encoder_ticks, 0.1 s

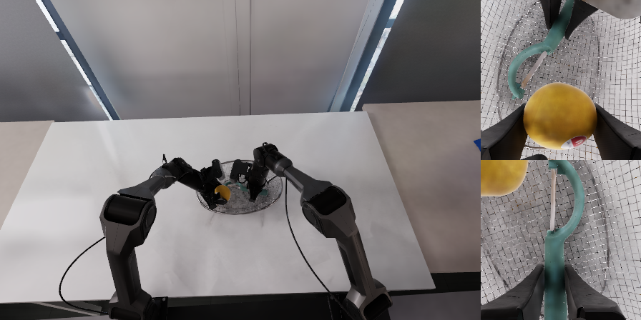R joints 33 132 -104 11 63 -52, 392 -21 31, 0 18 -98, 98 -21 -4, 20. L joints -16 117 -72 -48 49 89, 368 89 46, 3 -56 -83, -96 -25 13, 59. Camera -86 7 923, 56 1 -83, -1 -100 -2
2424,3554,860,2174,2762,1459,20,1868,3375,1234,1506,2600,3065,59

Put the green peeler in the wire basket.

2413,3557,849,2182,2758,1455,0,1870,3376,1233,1509,2601,3059,19
